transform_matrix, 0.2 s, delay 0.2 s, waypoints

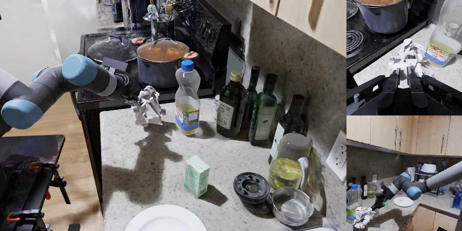R 510 157 168, 41 58 -71, 82 -57 1, 13. Camera 578 -691 719, 7 80 -60, 100 -9 0
matrix: 0.402 0.820 0.408 0.510 0.582 -0.573 0.577 0.157 0.707 0.006 -0.708 0.168; gripper: 0.013

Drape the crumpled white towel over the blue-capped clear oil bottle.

matrix: 0.406 0.821 0.401 0.504 0.584 -0.570 0.577 0.148 0.703 -0.001 -0.711 0.158; gripper: 0.000
